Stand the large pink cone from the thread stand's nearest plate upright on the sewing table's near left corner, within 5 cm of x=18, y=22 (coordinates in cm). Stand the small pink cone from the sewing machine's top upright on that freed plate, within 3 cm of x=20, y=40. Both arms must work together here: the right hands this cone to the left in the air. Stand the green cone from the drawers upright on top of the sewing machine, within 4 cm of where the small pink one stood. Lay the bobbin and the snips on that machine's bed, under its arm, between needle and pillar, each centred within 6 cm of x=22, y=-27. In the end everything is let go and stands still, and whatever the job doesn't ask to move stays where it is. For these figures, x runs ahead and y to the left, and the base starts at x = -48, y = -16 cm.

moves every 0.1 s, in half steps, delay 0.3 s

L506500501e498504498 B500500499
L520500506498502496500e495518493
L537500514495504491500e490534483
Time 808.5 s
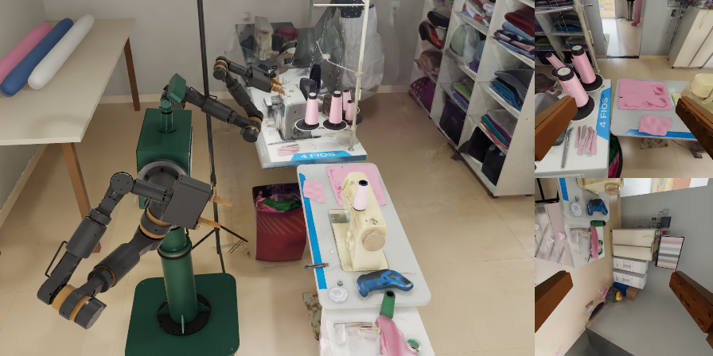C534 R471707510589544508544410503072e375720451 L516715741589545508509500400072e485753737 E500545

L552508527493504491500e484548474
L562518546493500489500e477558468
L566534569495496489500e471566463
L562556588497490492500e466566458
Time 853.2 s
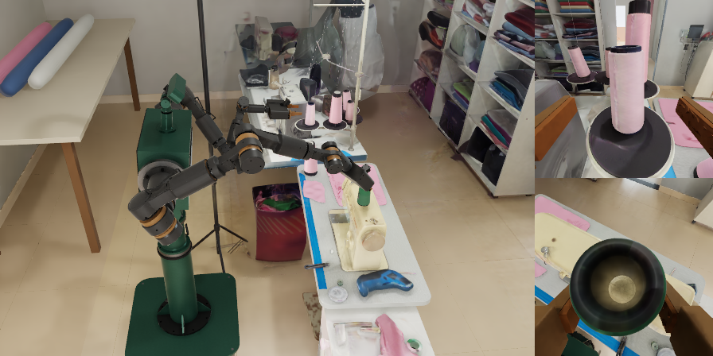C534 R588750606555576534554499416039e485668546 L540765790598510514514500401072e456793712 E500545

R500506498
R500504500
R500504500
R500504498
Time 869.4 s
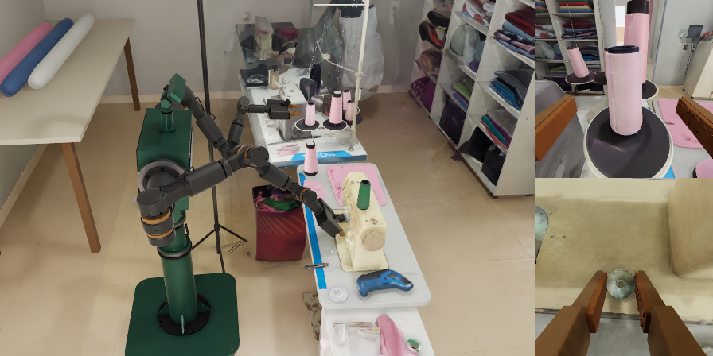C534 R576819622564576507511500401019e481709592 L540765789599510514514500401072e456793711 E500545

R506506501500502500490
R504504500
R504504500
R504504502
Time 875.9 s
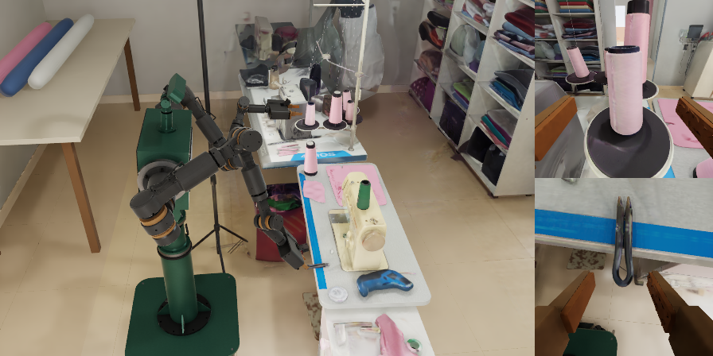C534 R535821580558581511519500402038e479687582 L540765789599510514514500401072e456793711 E500545

R506506501
R504506502
R504504500500502500500
R504504500
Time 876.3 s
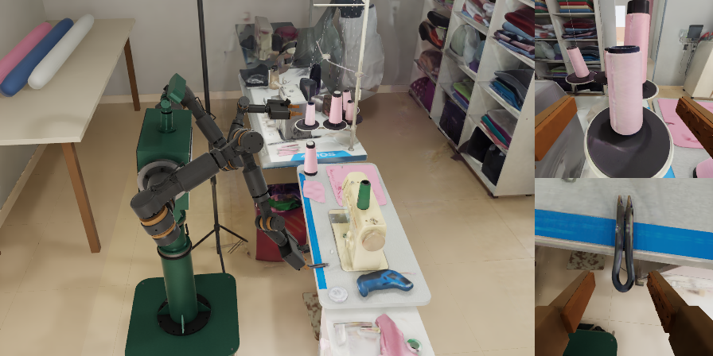C534 R537822580558581511519500402038e480688582 L540765789599510514514500401072e456793711 E500545

R504504502
R504504500
R502504500
R502504500
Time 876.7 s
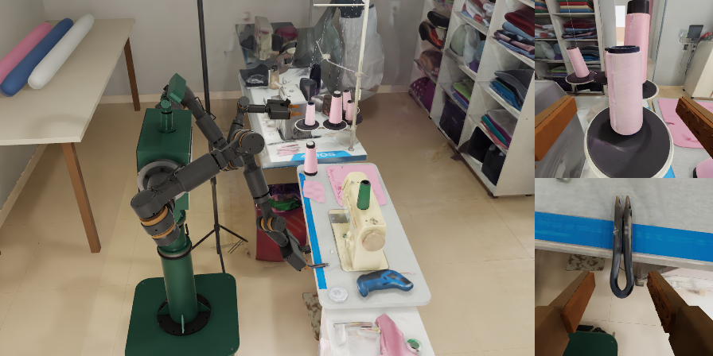C534 R538823580558581511518500402038e480689582 L540765789599510514514500401072e456793711 E500545

R504504500
R504504500
R502504500
R502504500
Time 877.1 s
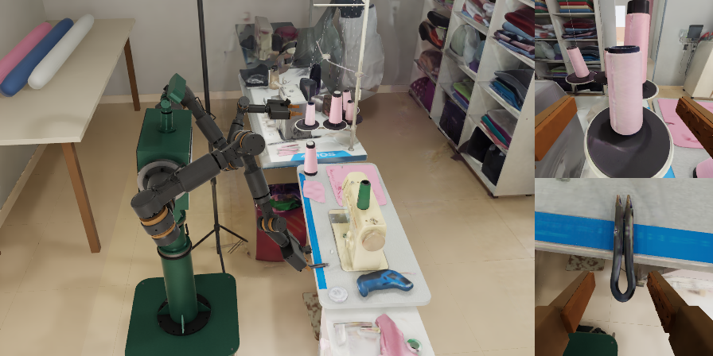C534 R538824580558581511518500402038e481690582 L540765789599510514514500401072e456793711 E500545

R504504500
hold
hold
hold
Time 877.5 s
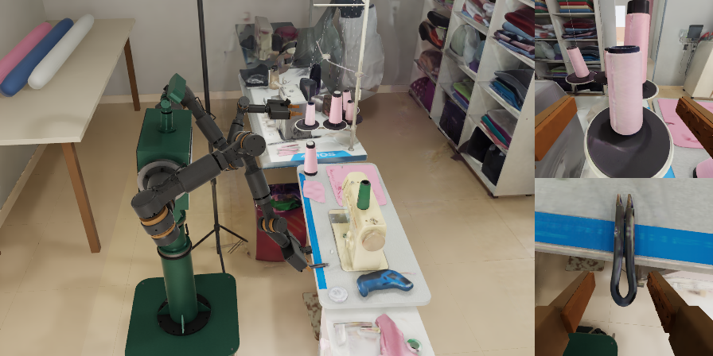C534 R539824581558581511518500402038e481690582 L540765789599510514514500401072e456793711 E500545

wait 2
R500500500500502500471
R500500500500502500471
R500500500500500500480
R500500502500500500491
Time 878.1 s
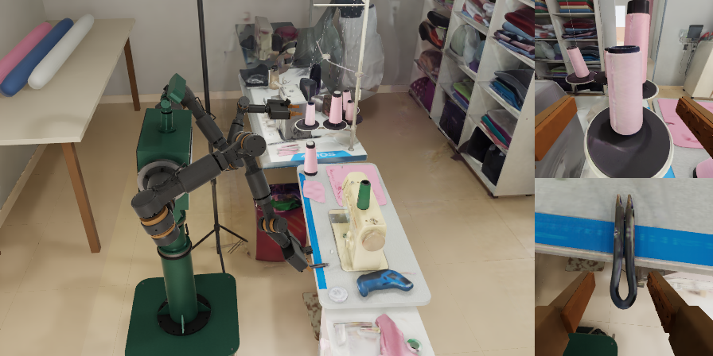C534 R539825580558581510518500402034e482691582 L540765789599510514514500401072e456793711 E500545

R500500500500500500491
R500500500500500500491
R497492508
R492482515
R492478517
R497486510
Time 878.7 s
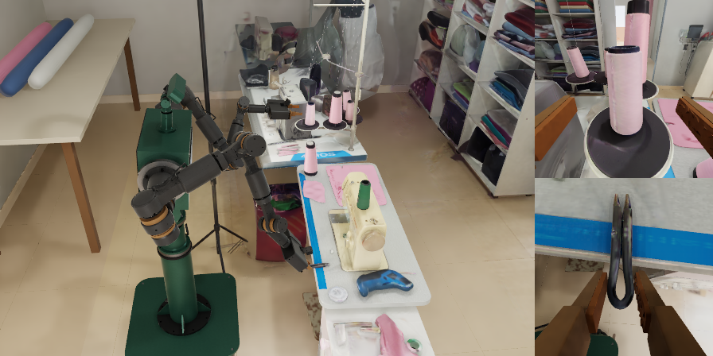C534 R539824580558581510517500401019e481690582 L540765789599510514514500401072e456793711 E500545

R497486510
R495482514
R494478518
R497486512
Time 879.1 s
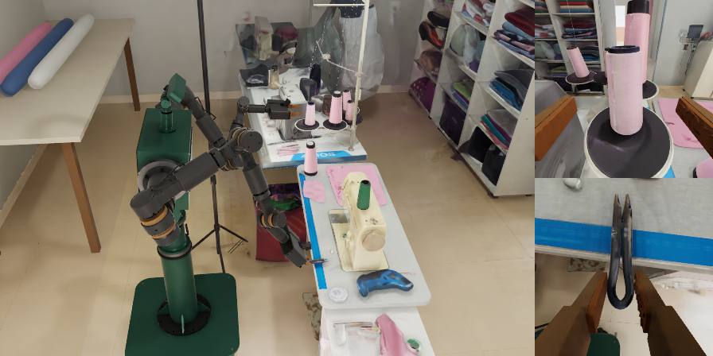C534 R538821583558581510517500401019e479687583 L540765789599510514514500401072e456793711 E500545

R500496504
hold
hold
hold
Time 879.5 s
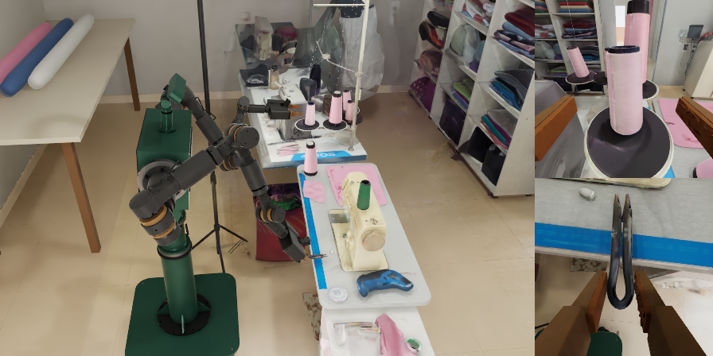C534 R537818585558581510517500401019e476684584 L540765789599510514514500401072e456793711 E500545

R505500509e500502502
R525502531498496498490e501510506
R546506563498494498490e505518511
R557506594498492498490e505526515
R559500616498492498490e504528517
R554494628500492498490e504530517
